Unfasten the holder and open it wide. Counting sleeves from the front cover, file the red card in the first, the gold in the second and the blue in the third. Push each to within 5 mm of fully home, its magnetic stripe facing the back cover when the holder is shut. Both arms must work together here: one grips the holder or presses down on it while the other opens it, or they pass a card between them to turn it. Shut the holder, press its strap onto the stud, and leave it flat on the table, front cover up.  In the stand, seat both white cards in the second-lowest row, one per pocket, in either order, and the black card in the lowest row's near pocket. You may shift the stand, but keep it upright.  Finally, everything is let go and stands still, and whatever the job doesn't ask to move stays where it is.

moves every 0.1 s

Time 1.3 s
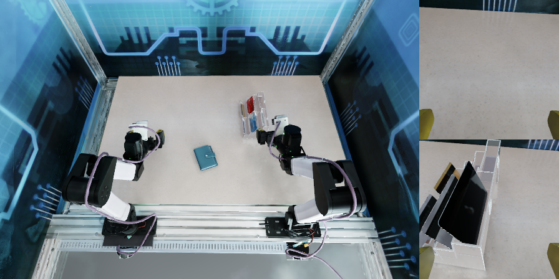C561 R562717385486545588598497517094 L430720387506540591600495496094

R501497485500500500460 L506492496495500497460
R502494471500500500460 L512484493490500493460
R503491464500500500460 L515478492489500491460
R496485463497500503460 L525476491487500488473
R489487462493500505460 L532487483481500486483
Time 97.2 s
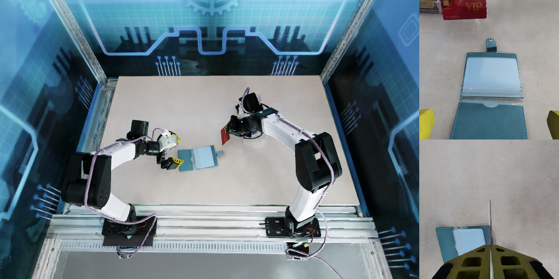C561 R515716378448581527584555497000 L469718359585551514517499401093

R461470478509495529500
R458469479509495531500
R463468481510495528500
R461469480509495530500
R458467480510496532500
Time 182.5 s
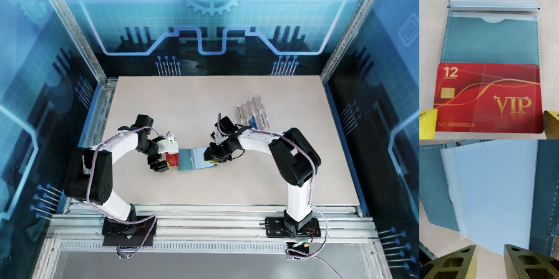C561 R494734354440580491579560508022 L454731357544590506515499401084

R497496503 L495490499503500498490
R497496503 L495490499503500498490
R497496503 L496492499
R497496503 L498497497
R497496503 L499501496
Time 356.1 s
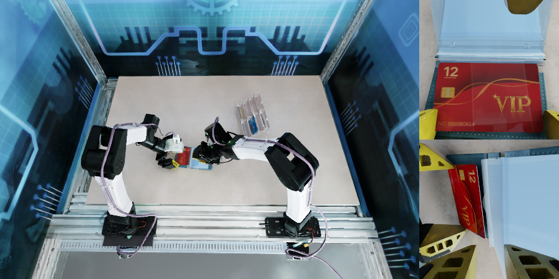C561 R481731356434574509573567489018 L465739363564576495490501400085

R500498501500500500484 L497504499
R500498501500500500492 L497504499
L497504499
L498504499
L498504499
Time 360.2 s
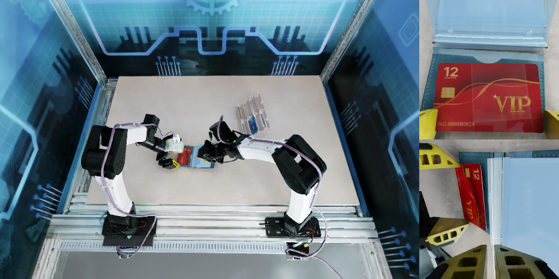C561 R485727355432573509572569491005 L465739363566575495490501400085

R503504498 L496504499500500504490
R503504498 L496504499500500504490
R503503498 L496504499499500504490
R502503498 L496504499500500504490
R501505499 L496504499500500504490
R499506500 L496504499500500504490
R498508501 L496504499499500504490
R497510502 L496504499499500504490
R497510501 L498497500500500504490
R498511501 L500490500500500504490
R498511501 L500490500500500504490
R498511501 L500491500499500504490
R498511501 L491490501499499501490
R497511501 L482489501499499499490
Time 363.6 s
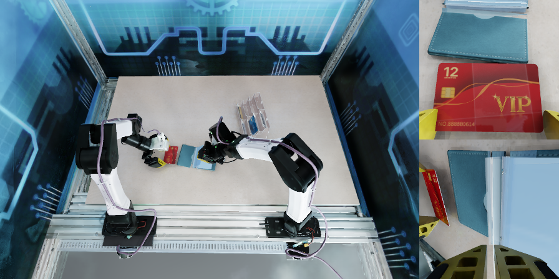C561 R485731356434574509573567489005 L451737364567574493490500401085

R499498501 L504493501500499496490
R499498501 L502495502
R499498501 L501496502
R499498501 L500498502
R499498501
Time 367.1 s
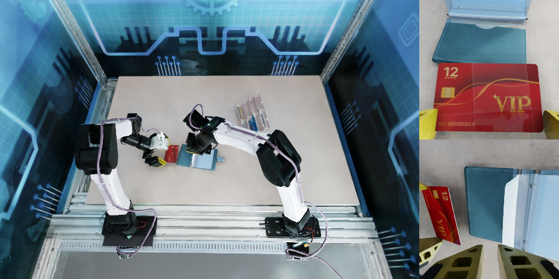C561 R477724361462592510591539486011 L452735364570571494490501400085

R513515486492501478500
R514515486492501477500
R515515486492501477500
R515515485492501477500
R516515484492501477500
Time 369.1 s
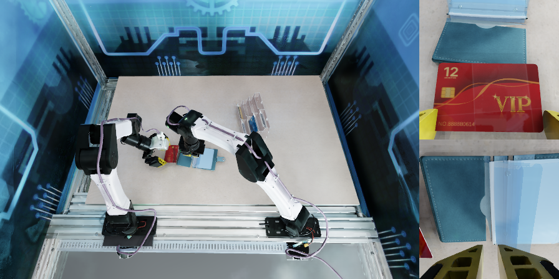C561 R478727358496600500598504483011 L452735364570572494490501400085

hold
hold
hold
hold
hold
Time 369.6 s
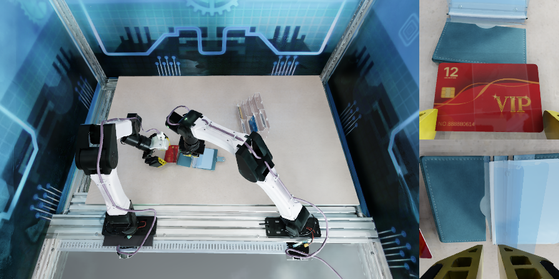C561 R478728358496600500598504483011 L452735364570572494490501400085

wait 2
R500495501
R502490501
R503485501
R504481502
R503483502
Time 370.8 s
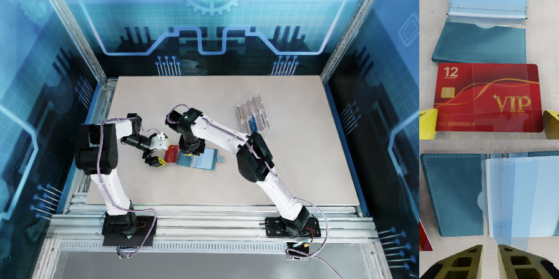C561 R478725358497600499599503483011 L452735364570572494490501400085

R501491503
R500492502
R500492502
R500493501
R500493501
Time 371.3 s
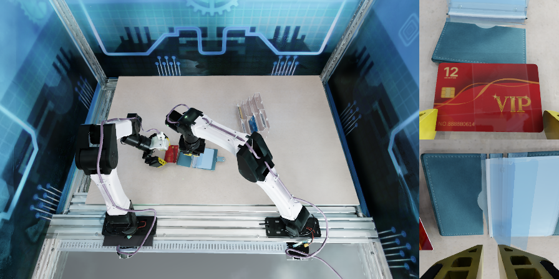C561 R478725358497600499599503484011 L452735364570572494490501400085

R499493501
R499493501
R500494501
R500495501
R500497501
hold
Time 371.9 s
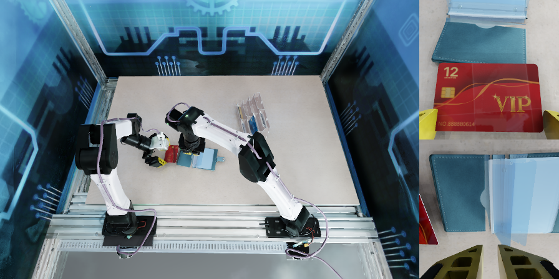C561 R478722358495600500599505484011 L452735364570572494490501400085

R500503500
R501503500
R501503500
R500503500
R501503500
R500503500
R500503500
R500503500
R505503499500500500535
R511503498500500500535
R515502497500500500519
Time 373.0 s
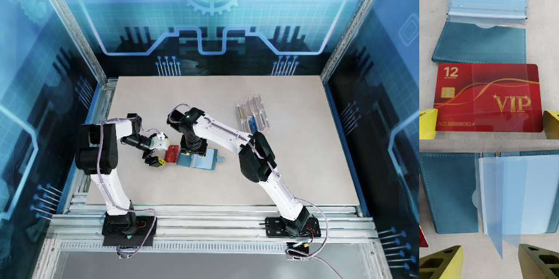C561 R481724357498600498599502483046 L452735364570572494490501400085

R513497500
R505494502503500503500
R499495503503499503500
R496503502502499503500
R497510502
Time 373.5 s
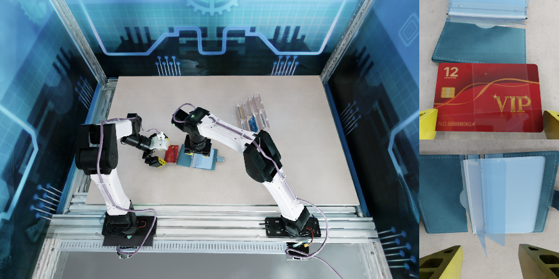C561 R484724357497600499599503483046 L452735364570572494490501400085

R497515501
R497515502
R496511503502500503500
R495510503502500503500
R495509503502500502500
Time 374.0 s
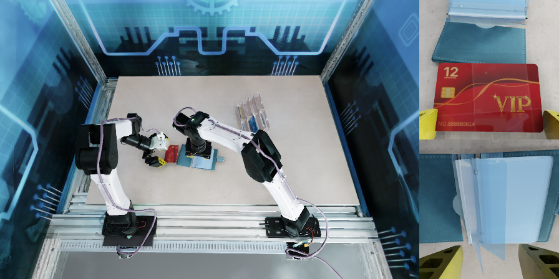C561 R485728356497600499599503483046 L452735364570572494490501400085

R496509502
R497510502
R498513501
R497513501
R497511501
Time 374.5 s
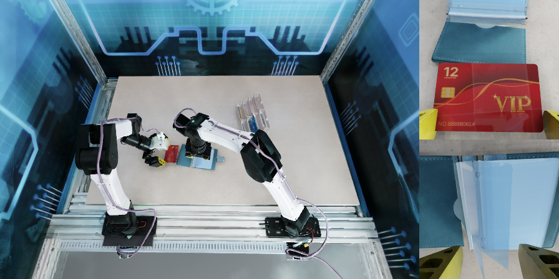C561 R484730357496600500599504483046 L452735364570572494490501400085

R498509501
R498508501
R499508500
R499508500
R499508500
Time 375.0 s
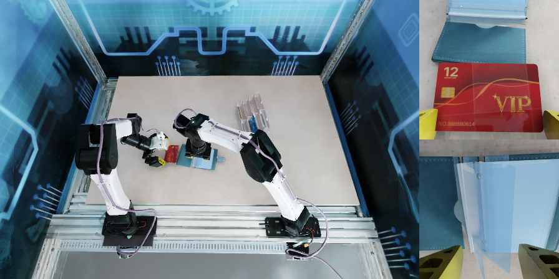C561 R484731357496600500599504483046 L452735364570572494490501400085

R499506500
R498504500
R499503500
R500502500
R500502499
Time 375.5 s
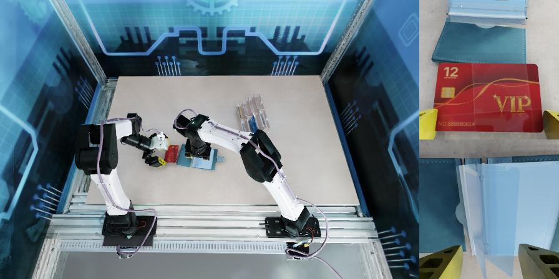C561 R484732357495600501598505483046 L452735364570572494490501400085

R501502499
R501502499
R501502499
R501502499
R501502499
R501502499
hold
R501506500
R501511500
R496509501
R491505502
R490503504
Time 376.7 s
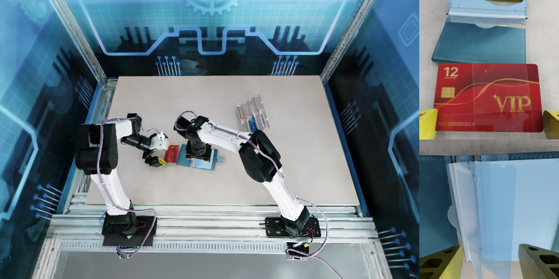C561 R484735357496600500599503483046 L452735364570572494490501400085

R489499505
R489495504
R489492503
R491493501
R492495499
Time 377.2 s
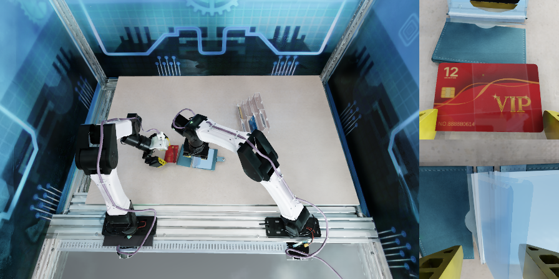C561 R481733359494600502598506483046 L452735364570572494490501400085

R492496497
R494497496
R496498496
R498499496
R498499497
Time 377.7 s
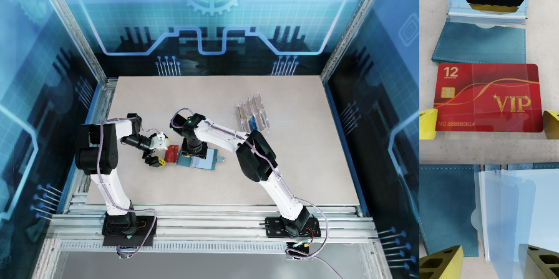C561 R480733359494600501598506483046 L452735364570572494490501400085

R498499497
R498499497
R498499497
R499500497
hold
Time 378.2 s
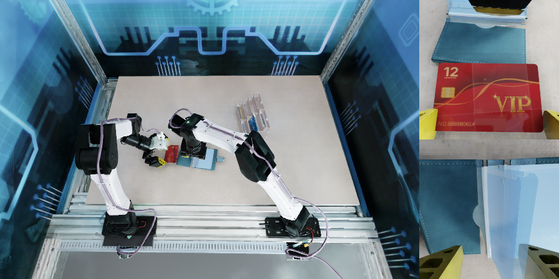C561 R479732358495600500598505483046 L452735364570572494490501400085

hold
hold
hold
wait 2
R500500501500500501461
R500500501500500501461
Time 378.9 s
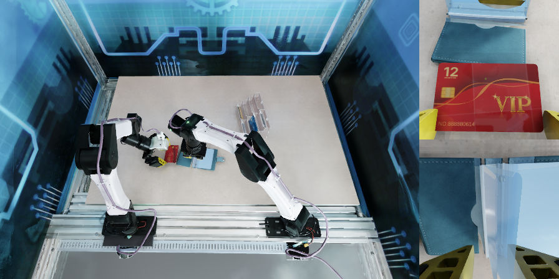C561 R479732358495600500598505483019 L452735364570572494490501400085

R500500501500500501480
R502500500500500500495
R504501500
R504501500
R504501500
R504501500
R504501500
R504501500
R504501500
R505501500
R505501500
R504501499
R504501499
R504501499
R504501499
R503501498
R503501498
R504501499
R504499499
R503497499
R502495498
R502493498
R503491499
R504489499
R505486499
R505484498
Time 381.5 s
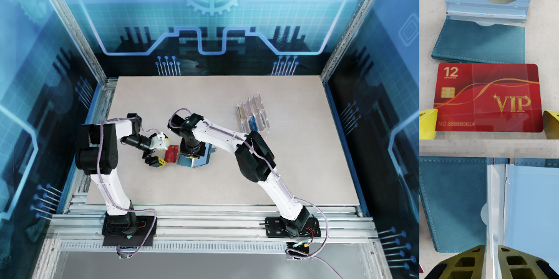C561 R478732358494600501598506483007 L452735364570572494490501400085

R505484498
R505484498
R504485498
R504485498
R504485498
R504485498
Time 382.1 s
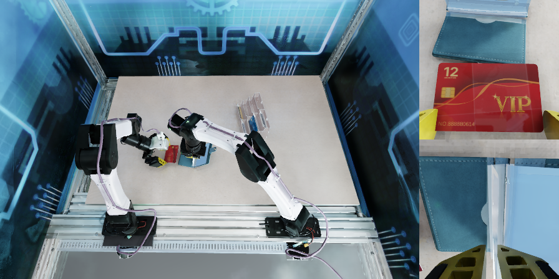C561 R479731358495600500598505483007 L452735364570572494490501400085

R503487498
R501489499500500500507
R500491499
R498493501
R496496502
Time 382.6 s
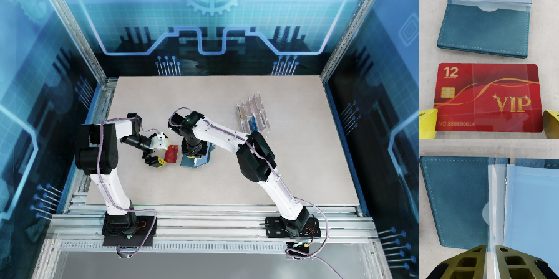C561 R481729357498600499599502483006 L452735364570572494490501400085

R495497502501500503500
R494497502501500503500
R495497502501500503500
R495498502
R495498502
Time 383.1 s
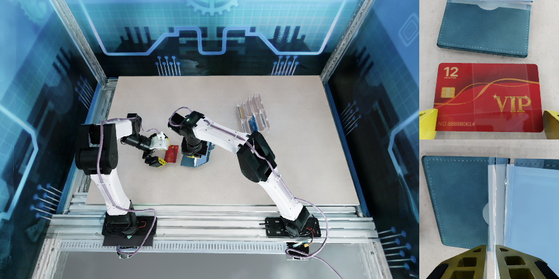C561 R481729357498600499599502483005 L452735364570572494490501400085

R495499502
R495499502
R495499502
R495499502
R495499502
R496499502
R497499502
R498499501
hold
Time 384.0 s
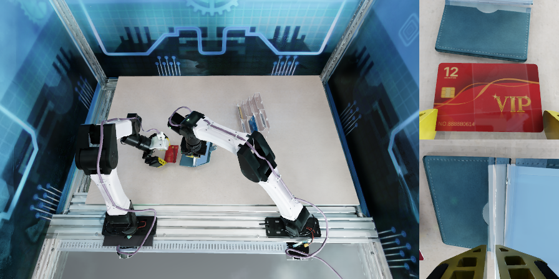C561 R480728357496600500598504483005 L452735364570572494490501400085

hold
hold
hold
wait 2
R500504500
R499507500
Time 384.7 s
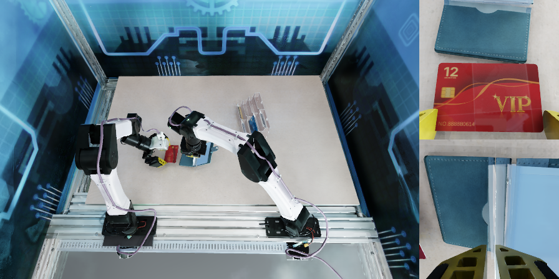C561 R479728358495600500598505483005 L452735364570572494490501400085

R498509501
R498512500
R498514500
R499517499
R500517499
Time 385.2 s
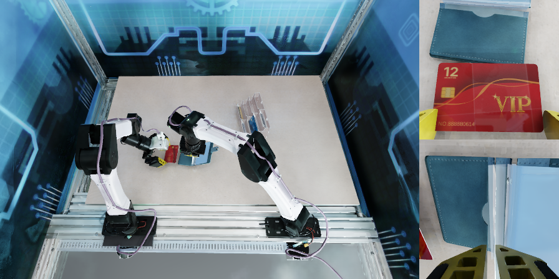C561 R478728359493600502598507483005 L452735364570572494490501400085

R502517498499500497500
R503517497498500497500
R504517497498500496500
R505517497498500496500
R505517496498500496500
R505517497498500496500
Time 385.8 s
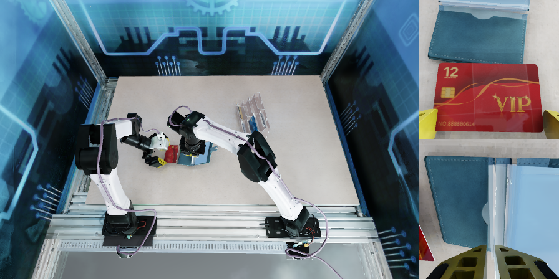C561 R478728359492600502598508483005 L452735364570572494490501400085

R505515497498500496500
R504513498498500497500
R504512498498500497500
R504512498498500497500
R504510498498500497500
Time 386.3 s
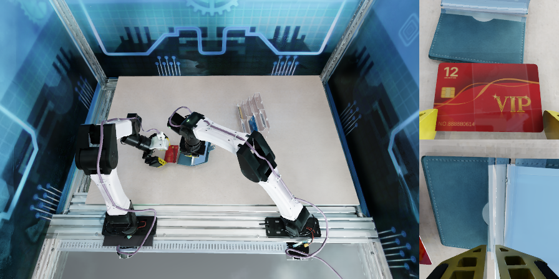C561 R478730359493600502598508483005 L452735364570572494490501400085

R503509498498500497500
R503507498
R503505498
R503504498
R503503498
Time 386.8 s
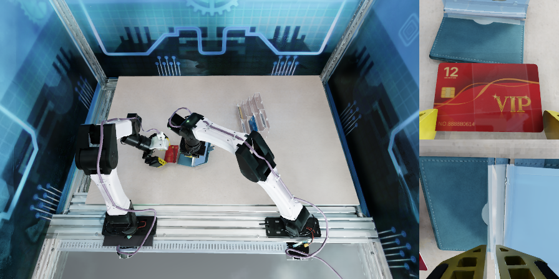C561 R478731359494600501598506483005 L452735364570572494490501400085

R503502498
R503502498
R503501498
R502501498
R502501499499500499527
R502501498499500499527
R501496499500500500516
R498488501
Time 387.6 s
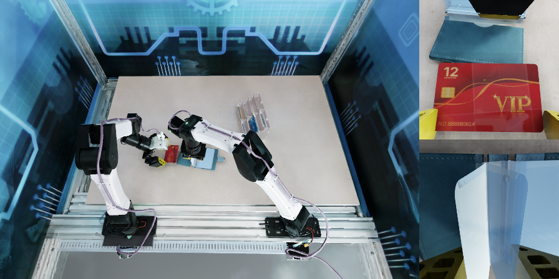C561 R479735358497600499599502483032 L452735364570572494490501400085

R497487502502500503500
R497487502502500503500
R497488502502500502500
R498488502502500502500
R498488502502500502500
R497488502502500502500
R497489502502500502500
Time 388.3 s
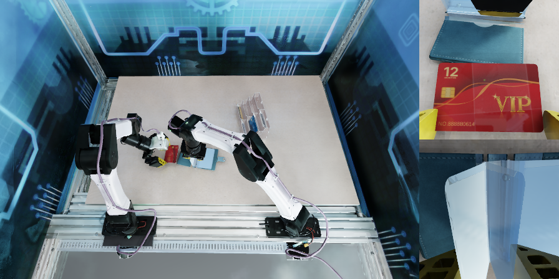C561 R479734358497600499599503483032 L452735364570572494490501400085

R498491502
R498494502
R498497502
R498499501
R498500501
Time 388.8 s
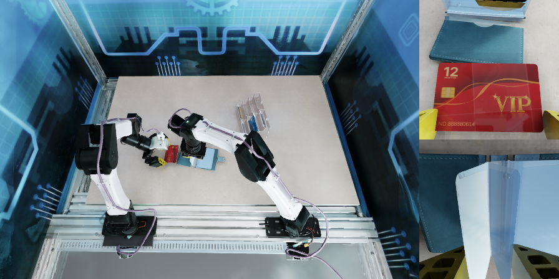C561 R479732358496600500598504483032 L452735364570572494490501400085

hold
hold
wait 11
R504501500
R507501499
R510500498
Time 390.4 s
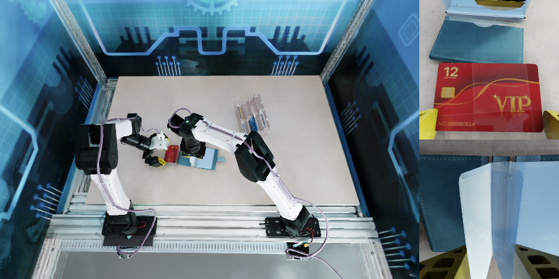C561 R479732358496600500599504483032 L452735364570572494490501400085

R514500498
R514498500
R512496502
R508496503502500503500
R506498504
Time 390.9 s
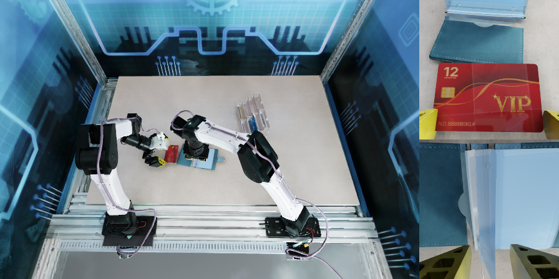C561 R482732355497600499599503484032 L452735364570572494490501400085

R504499505
R502495506
R501491506
R501491506
R501491506
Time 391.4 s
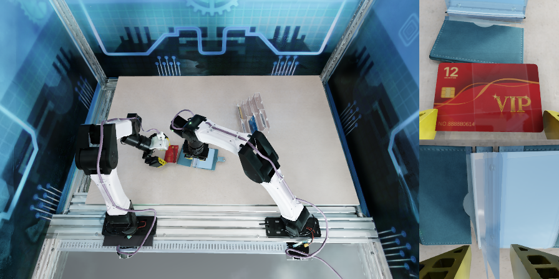C561 R481731356496600501599504484032 L452735364570572494490501400085

R503494504
R504496503
R505496503
R505496503
R504496503
R504496503
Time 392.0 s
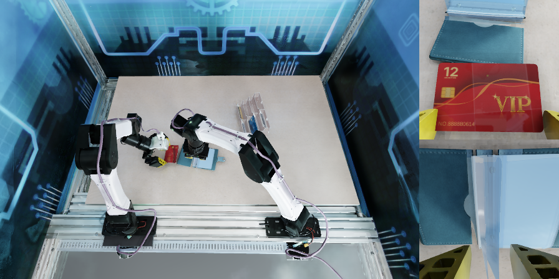C561 R482730357496600500599504484032 L452735364570572494490501400085

R502496502
R501497501
R500498500
hold
hold
